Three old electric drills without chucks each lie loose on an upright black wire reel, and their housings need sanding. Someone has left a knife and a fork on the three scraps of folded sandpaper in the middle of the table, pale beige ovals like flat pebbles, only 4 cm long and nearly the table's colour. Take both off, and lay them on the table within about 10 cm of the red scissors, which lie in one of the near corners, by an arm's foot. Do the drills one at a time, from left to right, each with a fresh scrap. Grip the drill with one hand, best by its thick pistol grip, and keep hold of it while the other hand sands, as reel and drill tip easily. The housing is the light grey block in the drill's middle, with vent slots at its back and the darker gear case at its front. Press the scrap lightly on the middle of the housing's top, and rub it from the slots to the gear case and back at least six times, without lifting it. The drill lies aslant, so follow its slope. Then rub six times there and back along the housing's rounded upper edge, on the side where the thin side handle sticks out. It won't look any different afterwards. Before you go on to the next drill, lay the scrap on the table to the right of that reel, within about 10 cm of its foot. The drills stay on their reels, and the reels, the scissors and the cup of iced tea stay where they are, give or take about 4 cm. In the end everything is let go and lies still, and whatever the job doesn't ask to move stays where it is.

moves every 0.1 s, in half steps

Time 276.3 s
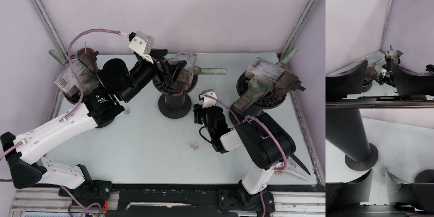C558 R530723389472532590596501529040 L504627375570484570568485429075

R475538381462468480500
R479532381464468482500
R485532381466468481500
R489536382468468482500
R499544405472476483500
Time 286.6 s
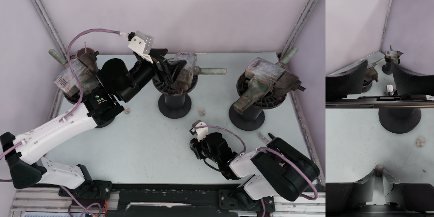C558 R522737354445552566578502563025 L504627375569484570568485429075

R507464501492498491490 L537546511485502516500
R507452511490498490490 L544562515481502521500
R510440520487498487490 L541570512480502522500
R516438518486496486490 L535566510480502520500
R525436510484494485490 L528556507482500516500
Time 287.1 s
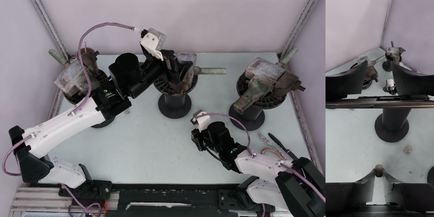C558 R524724359448554566579501561025 L509632378570494571569485430075

R527434501486494486490 L525548504484500513500
R529432492486492486490 L525544504487500513500
R530430488486492489490 L525544504487500513500
R534426483487492490490 L524544501489500511500
R535424479489492491490 L524544501487500510500
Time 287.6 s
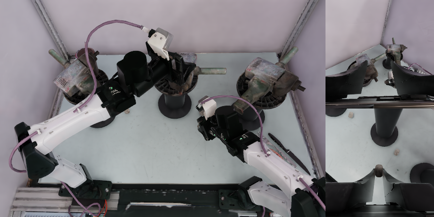C558 R529711362450558565579500561025 L512636379571500571570485430075

R534422473489492491490 L524542499487502510500
R532420472491490493490 L526542500487500510500
R532418472492490494490 L527542501489500511500
R532418469494490495490 L528544499489502511500
R531418471497490495490 L531546499489502511500
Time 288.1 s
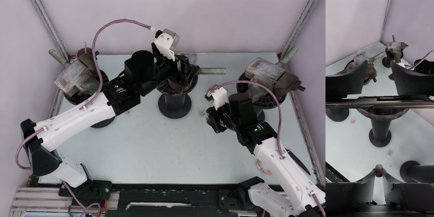C558 R536693361452560564579498561025 L515640380571506570570485430075

R528416471497488495490 L532546498489502511500
R529416480498488496490 L537546496489502511500
R528416484501488496490 L539546493489502511500
R531422494502490497490 L542546492489502511500
R530426498504488495490 L543548491487502513500
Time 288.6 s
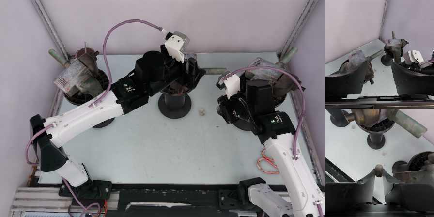C558 R544677362452558566579494562025 L521645380572512568569485429075

R534432509507490495490 L547548489487502513500
R536434516508490493490 L548550487489502511500
R541444522508490493490 L551552484490502513500
R546450529507490491490 L554554484490502513500
R551462532506490492490 L555552482490500513500
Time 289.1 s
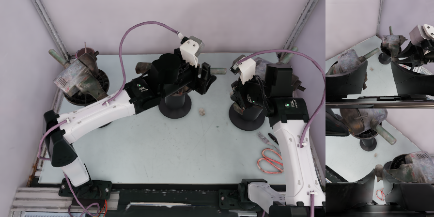C558 R555666370456556570579487560025 L530650378574517565567485427075

R551470535505490491490 L555550482490500513500
R551474535503488492490 L552550480490500513500
R549472538502488494490 L549548480491500511500
R546468539504486495490 L546548480493500512500
R543464539504486498490 L543548481493500512500
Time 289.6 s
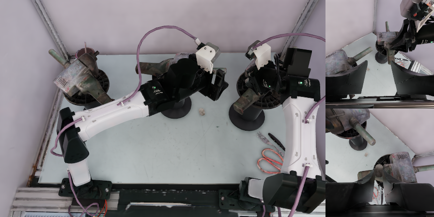C558 R567663380460557571579482559025 L539655375576522562565485426075

R541464538506486499490 L542546482493500512500
R540462539504486501490 L540546481494500511500
R540464539506486502490 L540548478494498511500
R540466539506486502490 L541550477493498512500
R521476519503486502490 L530542481494498511500
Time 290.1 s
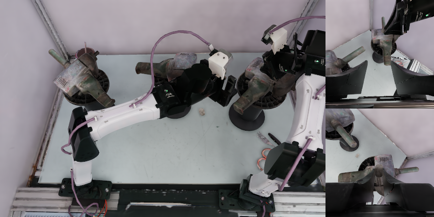C558 R581658392460555573577478559025 L548660371577526559563486424075

R517480514503488502490 L536544480494498511500
R511482509505490504490 L536546480493498512500
R514480511505490504490 L540546478494498511500
R508488506502492504490 L539550477493500512500
R496492499502492504490 L530550478494498513500
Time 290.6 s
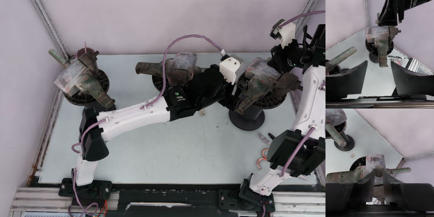C558 R587657397459554574576476560025 L555663368577528557562486423075

R486496492501492506490 L525542484494498511500
R483494489501492506490 L520536488495496509500
R486496489501494506490 L516534487497496508500
R486498489499494504490 L516534487497496508500
R487500490499494504490 L517534485498498509500
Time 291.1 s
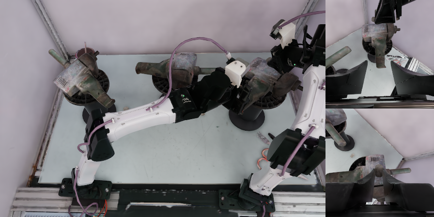C558 R587657397459554574576476560024 L558665367577530556562486423075

R487500490499494504490 L520534485497498508500
R487500490499494504490 L514532488498498509500
R487500490499494504490 L509530492498496509500
R487500490499494504490 L503528492498496509500
R487500490498494506490 L502526494497496508500
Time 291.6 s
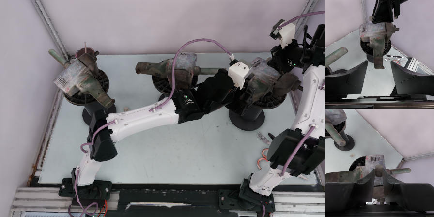C558 R587657397459554574576475561024 L560666366577530556561486422075

R487500490498494506490 L502526494497496508500
R487500490498496506490 L503526492497496508500
R489500491499496504490 L503524492498496506500
R492502491 L502520494
R493500492 L498510499
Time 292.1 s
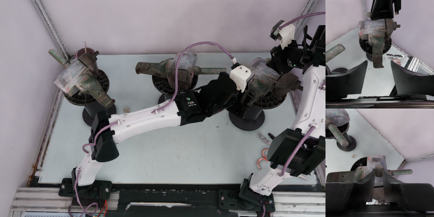C558 R586658397456553572575477562024 L561669365576533556563487423075

R495498493 L498504503
R498494496 L498504503
R498494496
R500492497
R500494497
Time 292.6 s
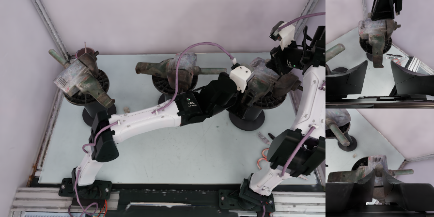C558 R586658396455553572575478563024 L561669365575533557563487424075

R501496498
hold
hold
hold
hold
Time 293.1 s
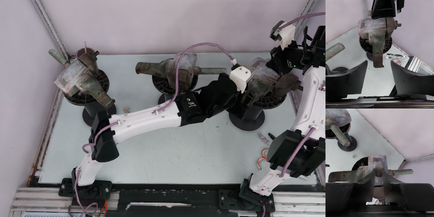C558 R586657396455553572575477563024 L561670365575534557563487424075

hold
L500496500
L500494500
R502508501 L513514513
R504514501 L523528523
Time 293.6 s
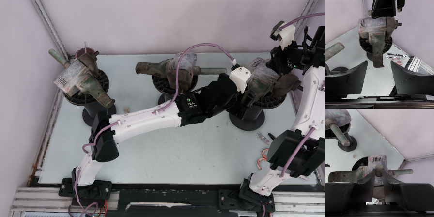C558 R586658396455553572575478563024 L561671365575534557563487424075

R504516501503500500490 L529538528501500496500
R508510503507500498490 L532546530
R505500507508498496490 L529536531
R504494508511498496490 L523524529
R503492510510498497490 L520512526
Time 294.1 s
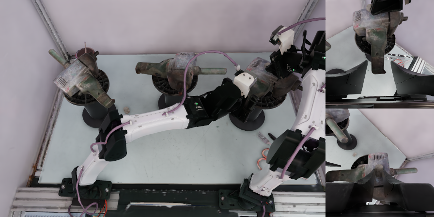C558 R587662395455554572575479563024 L565680367574535557564488424075

R502496507508498499490 L519498525502500494500
R502494507507498498490 L517490524503500492500
R502494507507498498490 L517486524503500492500
R501496506507498498490 L517488524503500492500
R501496506507498498490 L517488524502500494500
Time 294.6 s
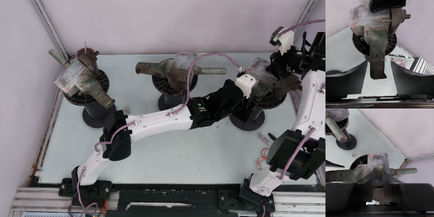C558 R587663395455553572575478563024 L568683368574535557564488424075

R502496504507498498490 L511488521502500494500
R502492504507500498490 L508486519502500494500
R501490506507500498490 L504484518
R501490506506500499490 L503484515
R501490506 L502484517
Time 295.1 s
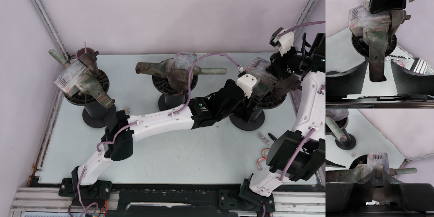C558 R587663395455552573575477562024 L569684369574534557564488424075

R501492506 L502484517
R499494504 L503486515
R499496502 L503488510
L503494502
L502500497
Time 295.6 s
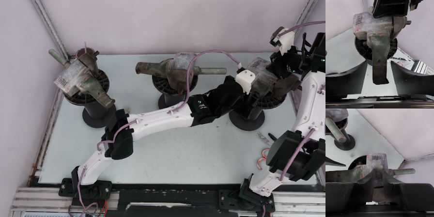C558 R587662396456551574574475562024 L569682372575532558565486425075

L504502495
L502502497
hold
hold
hold
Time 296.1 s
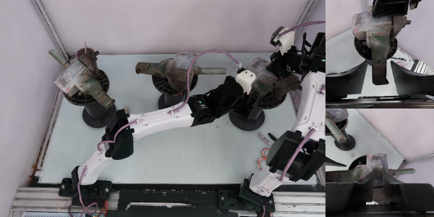C558 R587662396456551574574475562024 L569682372575532558564486425075

hold
L500500497500502500460
L500500497500502500460
L500500497500500500460
L497500500500498503460
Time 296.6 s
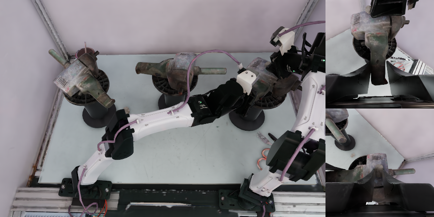C558 R587662396456551574575475562024 L570682371576532557563486424047

L497500500502498501460
L497500500500498503460
hold
hold
hold
hold
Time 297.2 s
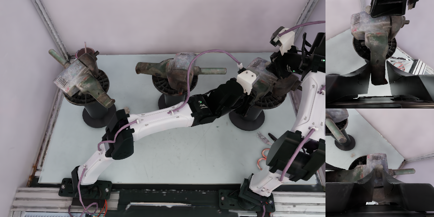C558 R587662396456551574575475562024 L570682371576532557563486424047

hold
hold
L496502502
L496500502
L496502502
L496502502
L496502502
L495500503
L496500502
L496502502
L496502502
L496502502
L496502502
L496502502
L496502502
L496502502
hold
L496502502
L496502502
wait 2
R506508499
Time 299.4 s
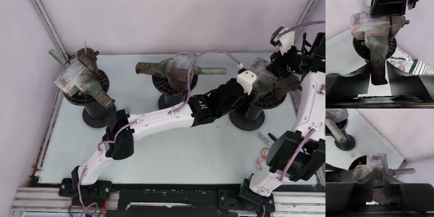C558 R587662396455551574575475562024 L570682371575532557564486424047

R508514496
R511520496
R515522497
R516520500
R511520506499500494490
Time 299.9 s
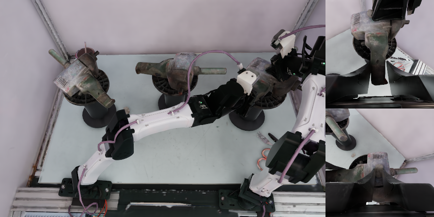C558 R587663395454549574574476562024 L570682371575532557564486424047

R506524512495500493490
R501526518492500491490
R500528523490500490490
R495528529489498489490
R492530532489498489490
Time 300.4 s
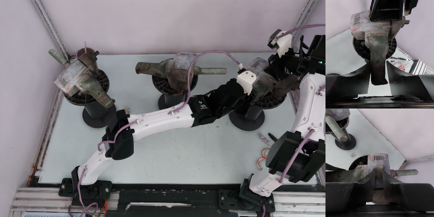C558 R586664396454551573573475564024 L570682371575532557564486424047

R495530532489498489490
R495528532489500489490
R495530532489500489490
R494530533489500489490
R495528532489500489490
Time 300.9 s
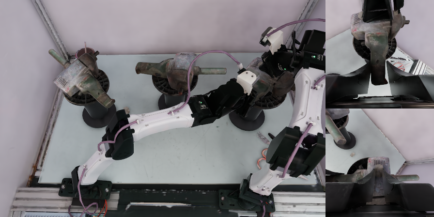C558 R582665400455555570570474566024 L570682371575532557564486424047

R495528532489500489490
R500526526490500490490
R510522513492502494490
R519518502495504496490
R524516499497504500490
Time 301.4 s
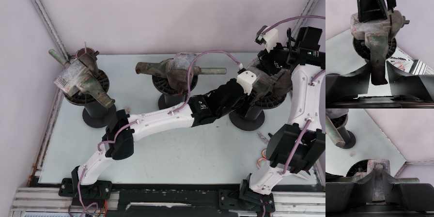C558 R581666401455558569569474567024 L570682371575532557564486424047

R526514493499504502490
R530514488500504503490
R534512483500506503490
R536512480500508500490
R537512479500510500490
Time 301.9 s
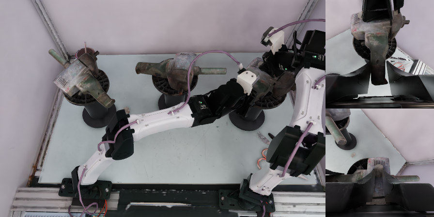C558 R583665399453553570571475566024 L570682371575532557564486424047

R536514480500508500490
R536514480499508502490
R536514483499508502490
R535514482499508502490
R528516487497508500490
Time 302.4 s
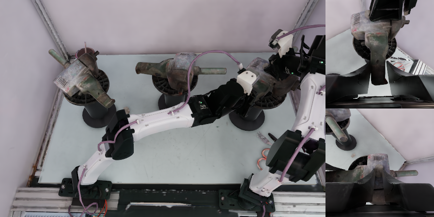C558 R586664396453549573573475564024 L570682371575532557564486424047

R530516485497508500490
R530516485496510502490
R534516483495510503490
R536516480493512502490
R535516479492512504490
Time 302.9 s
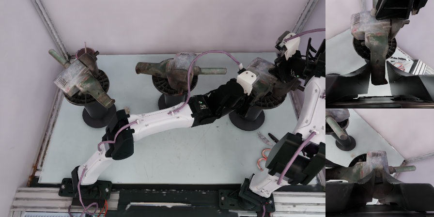C558 R590662393454547575575476561024 L570682371575532557564486424047

R532516479492512504490
R530516478492512507490
R529516477491512508490
R529516477491512508490
R527516475491510508490
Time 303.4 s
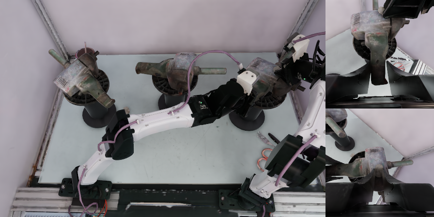C558 R594661390456545578579477557024 L570682371575532557564486424047

R524516476490510510490
R524516476490510510490
R510518487491506505490
R500520500492502501490
R491522508491500498490
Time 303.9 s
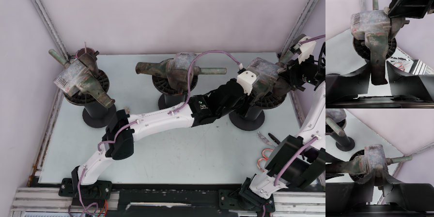C558 R596661388457544579581480555024 L570682371575532557564486424047

R490524513492498497490
R486524517492498494490
R485524522492496494490
R489524524492496494490
R490524525493496492490
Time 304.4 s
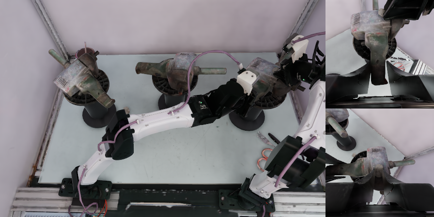C558 R592662389455546577578479559024 L570682371575532557564486424047

R492524529495496491490
R495522532495496491490
R496522535496496489490
R498522534496498489490
R497522536494498488490
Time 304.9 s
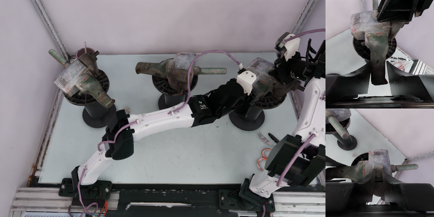C558 R588663392454549574576477562024 L570682371575532557564486424047

R497522539494498488490
R497522539494498488490
R499522537493498487490
R499524537491500488490
R499524537491500488490
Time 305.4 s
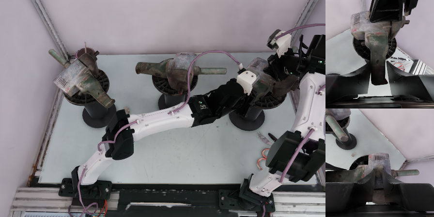C558 R585664396454552572573476564024 L570682371575532557564486424047

R498526534491500488490
R497526533491500488490
R496526535489500489490
R494526533489500489490
R494526533489500489490
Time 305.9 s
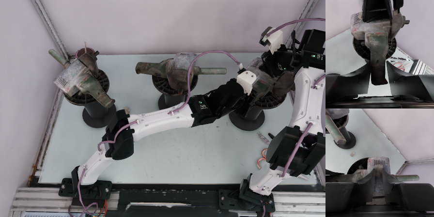C558 R582665400455556570570474566024 L570682371575532557564486424047

R496528530489500489490
R500524526490500490490
R512520514495502493490
R519518505497504498490
R524516499500504500490
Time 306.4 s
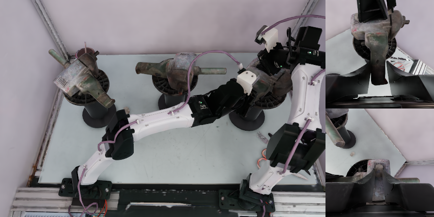C558 R581666401456558568569474567024 L570682371575532557564486424047

R526514493
R530512488500506503490
R534512483500508503490
R536512480500508503490
R537510479502508501490
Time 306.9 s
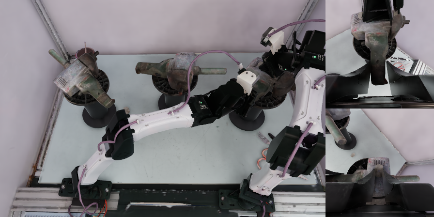C558 R583665399453553570571475566024 L570682371575532557564486424047

R536512480499508502490
R535512482499508502490
R535514482499508502490
R533514480500508503490
R528516487499508502490
